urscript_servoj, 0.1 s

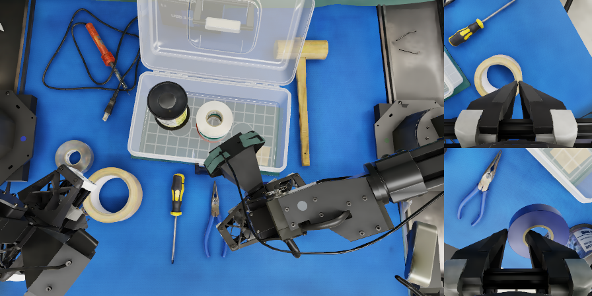R joints 21 14 8 -1 67 79, -144 -85 114, 1 1 -100, 56 -83 0, 22. L joints -33 -17 33 1 54 2, -171 199 174, -16 -25 -95, -82 57 -1, 0. Camera -136 3 669, 19 -5 -98, 1 -100 5
servoj([0.3739, 0.2490, 0.1384, -0.0256, 1.1748, 1.3717]) # right
rq_move(169) # right
servoj([-0.5706, -0.2942, 0.5828, 0.0249, 0.9502, 0.0292]) # left
rq_move(255) # left

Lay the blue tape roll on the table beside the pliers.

servoj([0.4041, 0.3288, 0.1672, -0.0301, 1.0812, 1.5690]) # right
rq_move(255) # right
